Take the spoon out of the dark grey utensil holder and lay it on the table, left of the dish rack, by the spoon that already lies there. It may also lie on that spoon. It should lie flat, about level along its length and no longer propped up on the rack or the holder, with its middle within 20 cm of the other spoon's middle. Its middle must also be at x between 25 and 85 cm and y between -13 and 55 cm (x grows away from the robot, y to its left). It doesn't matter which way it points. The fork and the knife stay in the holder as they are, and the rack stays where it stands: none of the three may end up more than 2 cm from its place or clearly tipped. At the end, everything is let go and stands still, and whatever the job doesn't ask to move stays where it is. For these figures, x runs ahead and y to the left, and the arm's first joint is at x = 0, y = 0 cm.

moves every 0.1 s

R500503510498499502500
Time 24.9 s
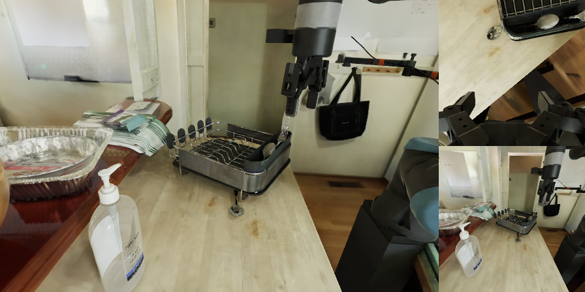C526 R544538369502600497572500569085

R500506521497498503500
R499512539494497506488
R500517554492495509488
R500526571489494512478
R500533583487493514478
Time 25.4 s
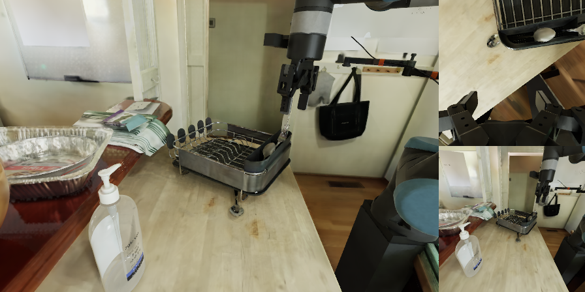C526 R544541381496599491569509571076

R500542589486492516474
R500550592485492516480
R501555582487493515481
R501557571489494513485
R502553553492496509491
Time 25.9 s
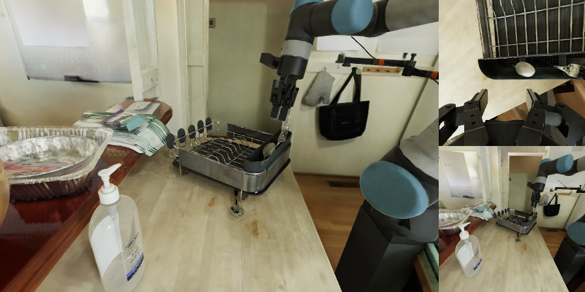C526 R543555407482596477561529574051

R502548538495497505495
R502535523497498503500
R502524512
R501514505
R501508501
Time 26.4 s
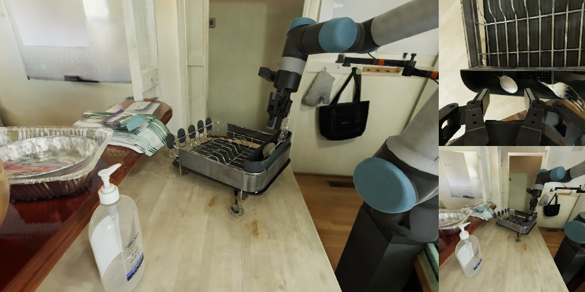C526 R543564415479594474558534574048

R501505500
R501504499
R501503499
R501502499
hold
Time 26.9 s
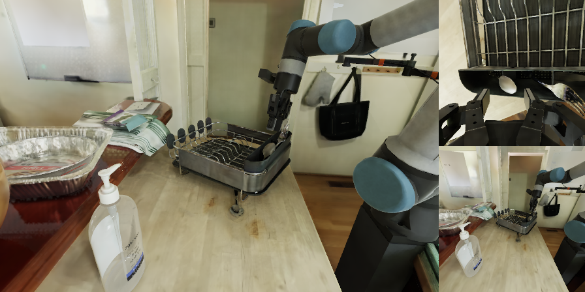C526 R544565415479594473558534574048

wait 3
R499505498
R498511496
R498512496
R497516495
R497518494
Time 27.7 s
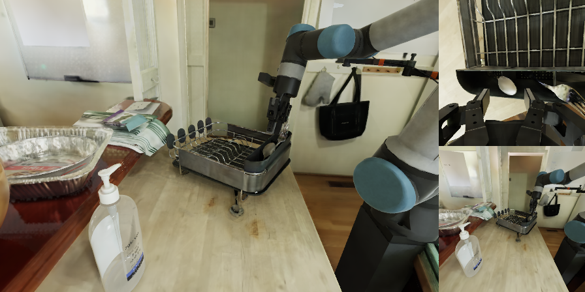C526 R543568414479594473558534574048

R497516495
R496518494
R496519494
R496517495
R496518495
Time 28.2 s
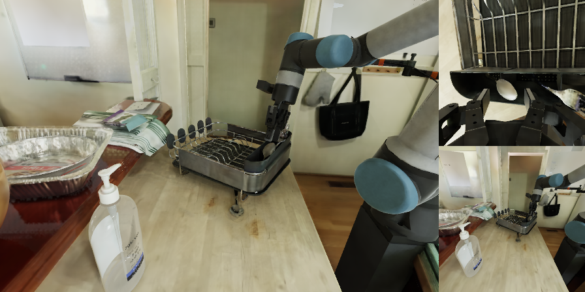C526 R543574412479594473558534574048

R495519494
R496517495
R495517495
R495516494
R494513493
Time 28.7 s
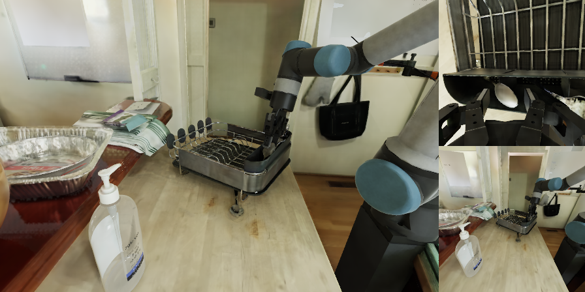C526 R541579411479594473558534574048

R493509491
R492502490499500501500
R491496489498500501500
R490489488496500503500
R489484487495500504500
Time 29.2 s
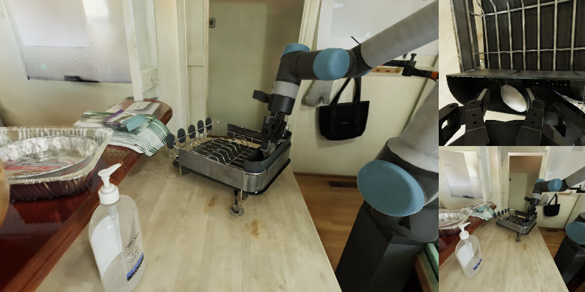C526 R539580408478593471558536573048

R488480486493500505489
R487478485492500506489
R485478484492500507478
R484479483492500508478
R484481483492500508473
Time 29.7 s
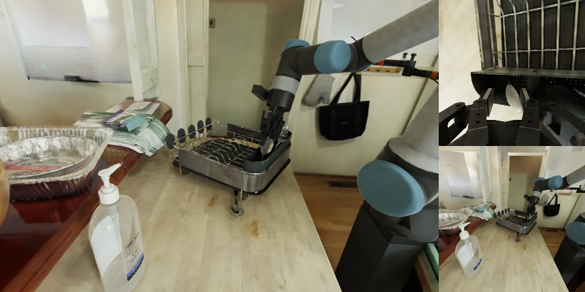C526 R536574403472589463555546570034

R485483483492500507478
R486486486493500506484
R488488488495500505489
R491491492497500504495
R494494495498500503500
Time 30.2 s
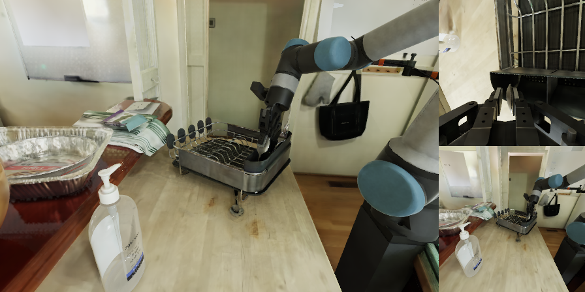C526 R532571398467584457553554566015

R496495498499500502492
R498497499500500501492
R498497500500500500492
R499497501
R499498501
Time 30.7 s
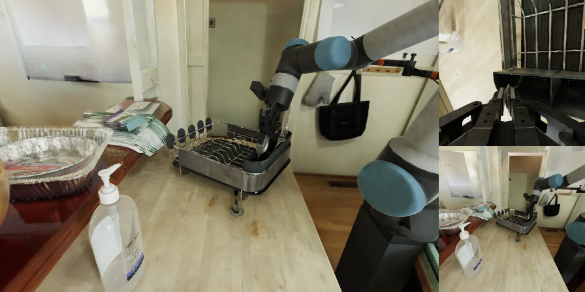C526 R531570398466584457552555565007

R499498501
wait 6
R501499500
R501498501
R502496502
R502495503
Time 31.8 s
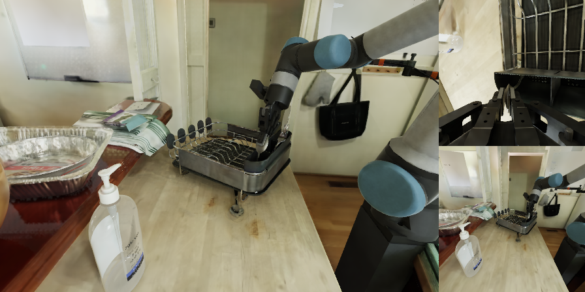C526 R531570398467584457552555566007

R503494503
R503493504
R503491504501500501493
R504490505501500501493
R503482504502500499493
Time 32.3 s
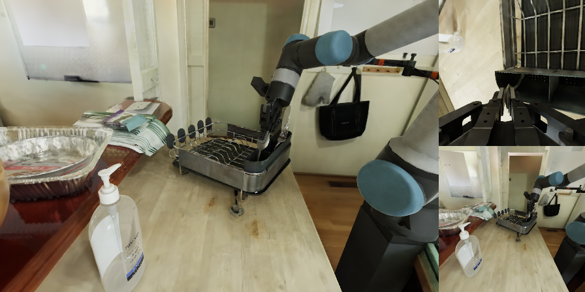C526 R532567399466584457552554566007

R502475503504500498493
R497460498508500494493
R493447492512500491494
R487438483516500487494
R482433475520500485494
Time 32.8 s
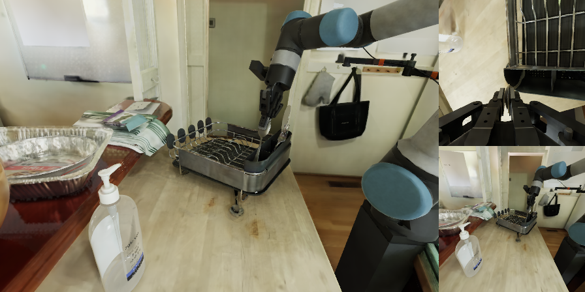C526 R531555398473590465556544570006

R478436470522500484494
R476441467522500484494
R481457474517500488494
R487471482512500492494
R492484489507500495494
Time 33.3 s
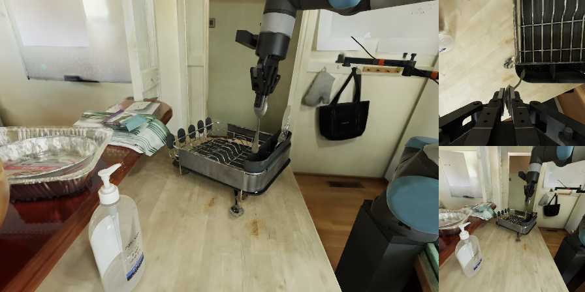C526 R525540390487598483560522577006

R496492494503500498494
R498497497
hold
hold
hold
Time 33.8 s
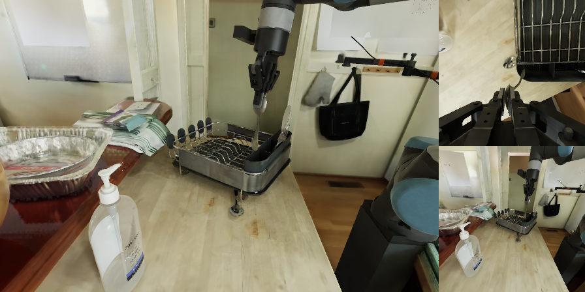C526 R524538389488598485561519577006

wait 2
R502500491505499496494
R504500482510497492494
R507504466519495486494
R510508453527492481494
R513519444534490478494
R514529438538489476494
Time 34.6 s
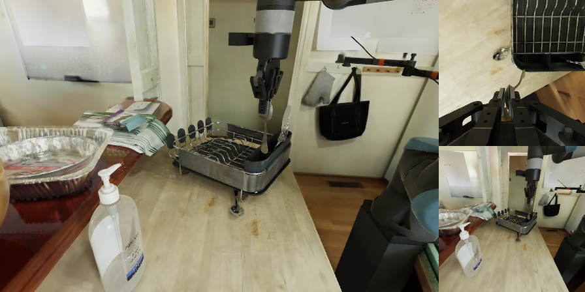C526 R527541378505600504557494582006

R515545438541488476494
R517560438543487476494
R517576444542487478494
R516588449541487480494
R514598458538488482494
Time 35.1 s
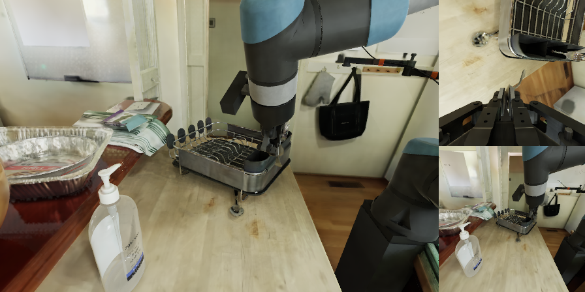C526 R531560360526585546539447575006

R512605466535489485494
R509603475529491488494
R506599482525493490494
R504586488519495493494
R503575493514496494494
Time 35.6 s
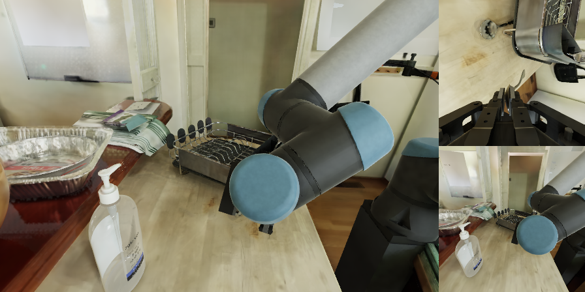C526 R533589353530564571525423559006

R502561496510497496494
R501550498507498497494
R501540499504499498494
R501533500503500499494
R501523500
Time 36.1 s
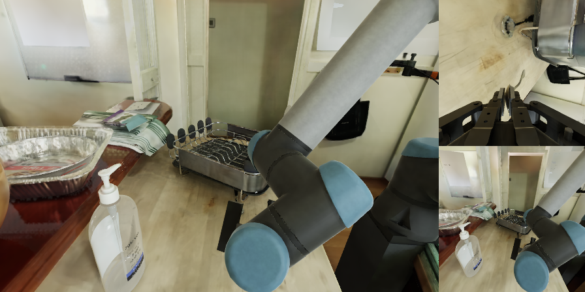C526 R533604352531558575522419554006

R502515500
R502508500
R502504500
R502502500
R502502500
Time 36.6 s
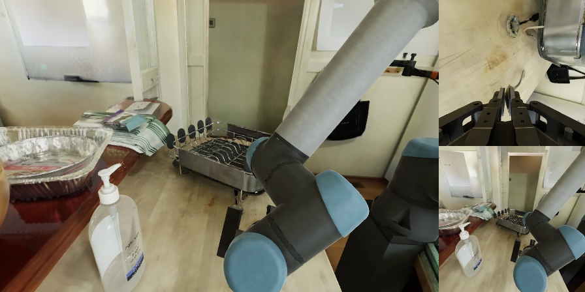C526 R533606352531557576522418553006

R501501500
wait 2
R500504500500499500514
R500508500500499500506
R499510499500500500513
R499512498500500500513
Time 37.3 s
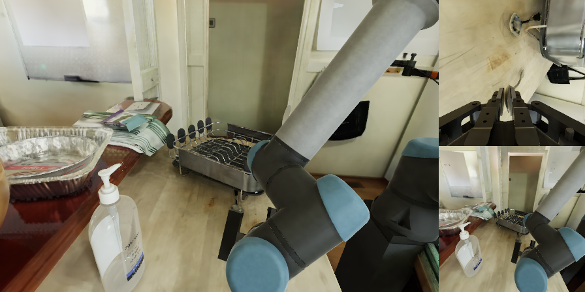C526 R533608352531557576522418553012

R497510494500500500517
R496508490500500500510
R493505484499500500510
R490503479499500500507
R487495471498500501500
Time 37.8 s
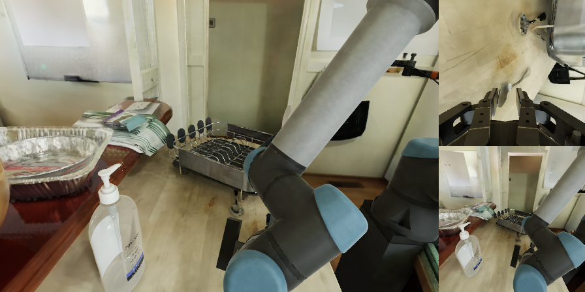C526 R532611349531557576521418553026

R484489465497500501500
R483470462491500504532
R483452460485500506532
R485435465479500508540
R487422470475500510540
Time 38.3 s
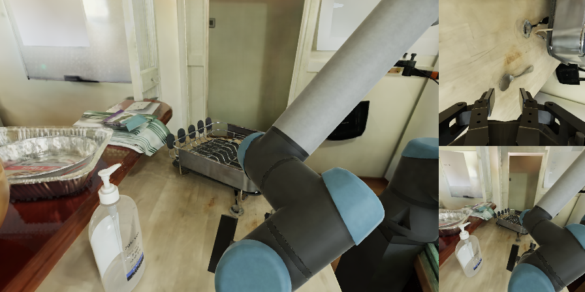C526 R528601338528566570524425561041

R490423478476500510540
R492427485477500509537
R495446491484500507524
R496464495489500505519
R497478497494500503515
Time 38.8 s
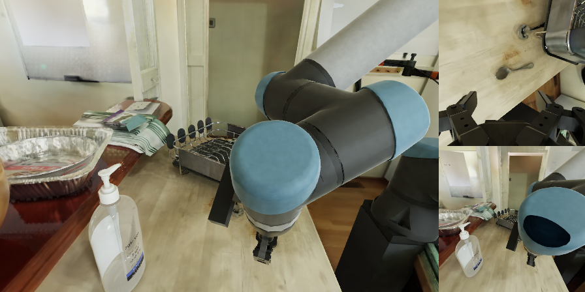C526 R526584334523580555530440575082

R497487499497500502505
R498492499
R498494500
R498496500
R498497500
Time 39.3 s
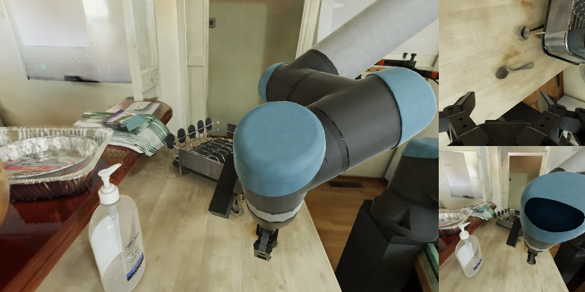C526 R526581333522582554531442576085

hold
hold
hold
hold
hold
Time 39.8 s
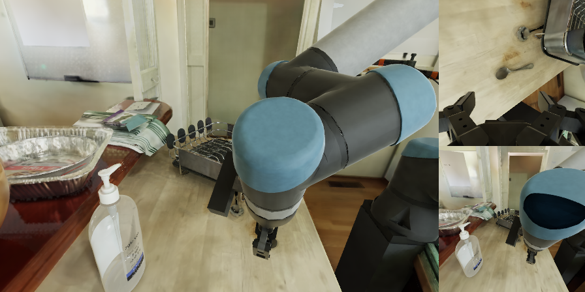C526 R525581333521582553531443576085

hold
hold
hold
hold
hold
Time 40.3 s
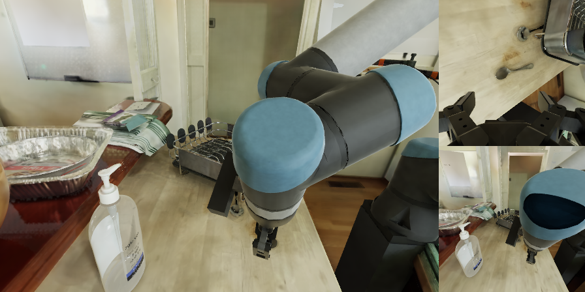C526 R525581333521582553531442576085

hold
hold
hold
hold
hold
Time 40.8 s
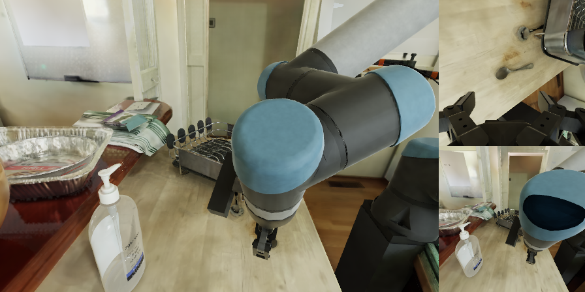C526 R525581333522582553531442576085

done
